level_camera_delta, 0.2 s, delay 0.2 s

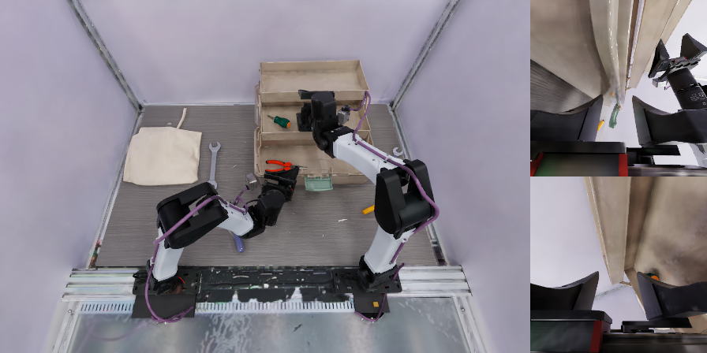R 116 637 645, -3 36 93, 0 93 -36, 79. L 85 763 435, 29 18 94, 4 -98 17, 59. Camera 864, -1 87 49, 100 1 0

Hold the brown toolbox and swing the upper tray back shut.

R498508517498500498499 L505511501498505506496
